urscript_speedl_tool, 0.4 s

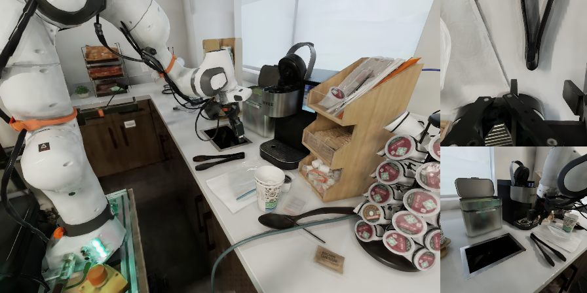R 54 389 774, 21 98 5, -23 0 97, 52. Camera 496, -3 48 87, 100 6 0

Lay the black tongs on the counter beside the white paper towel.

halt
